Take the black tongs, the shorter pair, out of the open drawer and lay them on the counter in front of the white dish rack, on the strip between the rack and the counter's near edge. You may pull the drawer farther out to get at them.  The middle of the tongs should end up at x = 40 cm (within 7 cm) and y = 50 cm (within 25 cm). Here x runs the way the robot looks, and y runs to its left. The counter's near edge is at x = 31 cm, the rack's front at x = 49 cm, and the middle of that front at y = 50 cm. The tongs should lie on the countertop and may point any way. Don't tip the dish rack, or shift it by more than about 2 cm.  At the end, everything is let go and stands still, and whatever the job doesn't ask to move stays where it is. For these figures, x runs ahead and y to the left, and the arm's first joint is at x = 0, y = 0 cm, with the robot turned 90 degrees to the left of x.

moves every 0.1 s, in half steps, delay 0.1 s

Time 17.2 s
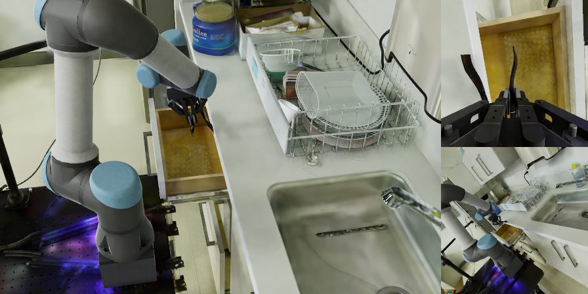C540 R481767606514599497401514495007

R688516522506500525493
R640514508506500520493
R565510501504500510493
R516506499
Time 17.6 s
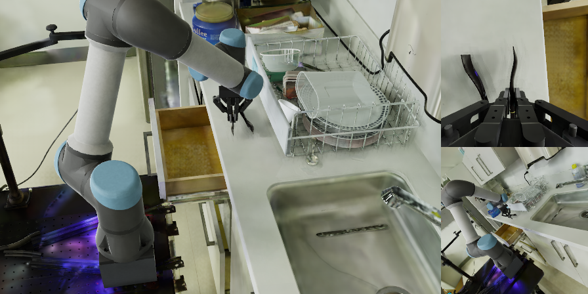C540 R510769610501600500400501496007

R500504500
R499504498
R499504498
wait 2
R500510500
R500516500
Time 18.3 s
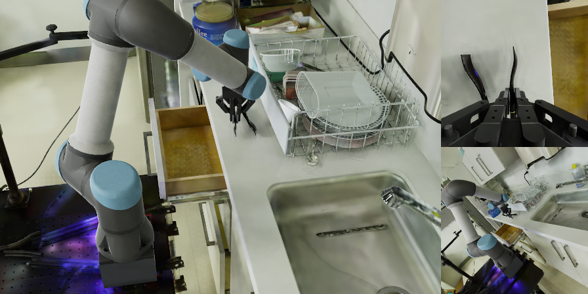C540 R511769610500600500400500496007

R500518500
R499516498
R499514498
R499512498
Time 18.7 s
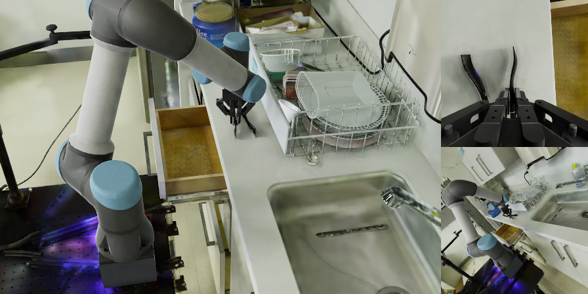C540 R511772610500600500400500496007

R498508497498500501521
R498504497498500501521
R498502497498500501521
R499498498500500500511
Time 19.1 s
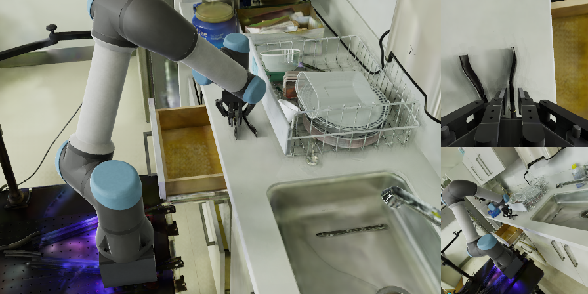C540 R511773610500600500400500496022

R500488500
R500478500
R500468500
R501464502
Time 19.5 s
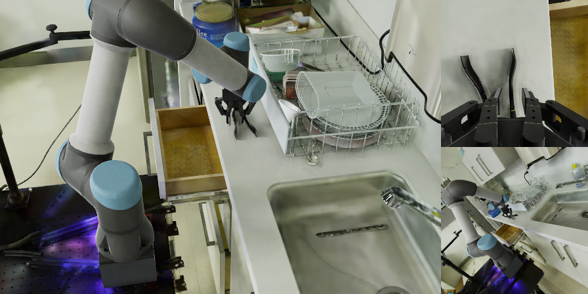C540 R511771610500600500400500496028

R501462502
R502462503502500499540
R501460502502500499540
R502458503502500499540
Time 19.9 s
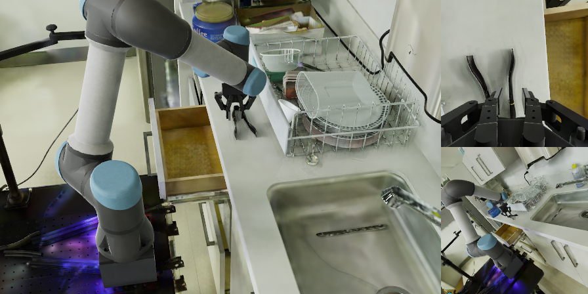C540 R511765610500600500400500496034

R504458502500500500540
R504460502500500500533
R504472502502500499521
R501484502502500499508
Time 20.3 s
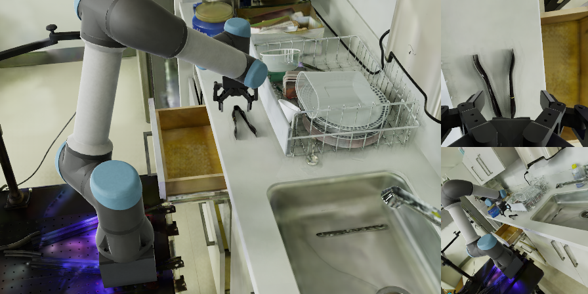C540 R511759610499600499400499496081

R502492503
R501494502
R501494502
R501494502
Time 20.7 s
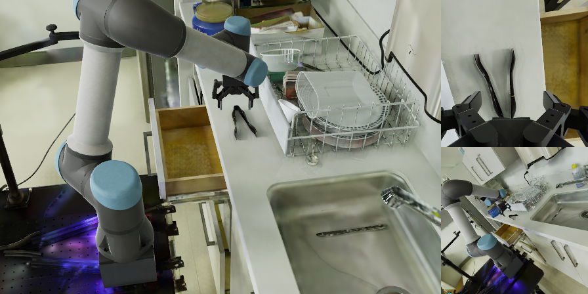C540 R511759610499600500400499496085

R501496502
hold
hold
hold
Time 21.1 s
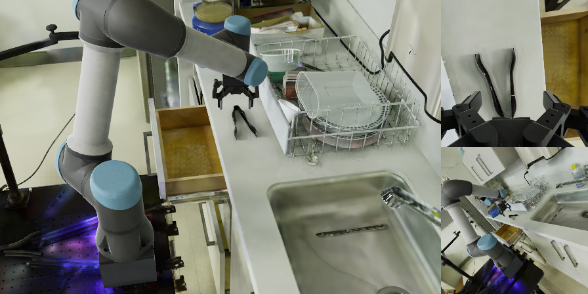C540 R511758610499600500400499496085

hold
hold
hold
hold
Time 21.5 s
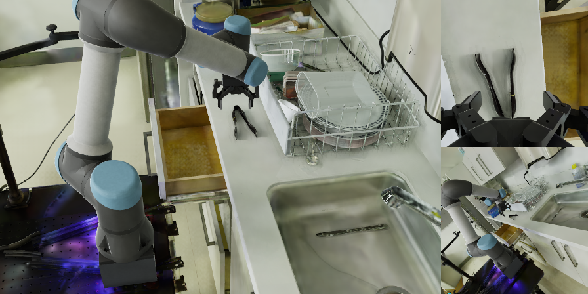C540 R511758610499600500400499496085

hold
hold
hold
hold
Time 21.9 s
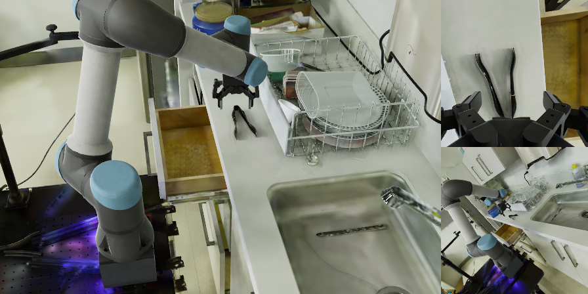C540 R511758610500600500400500496085

hold
hold
hold
hold
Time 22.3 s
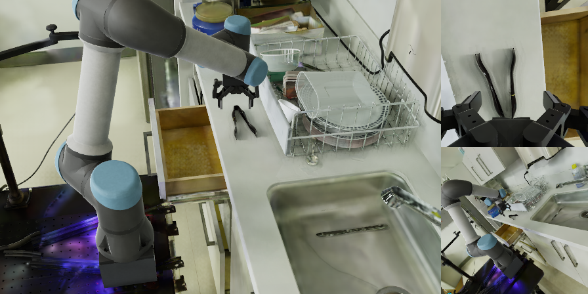C540 R511758610500600500400500496085

done
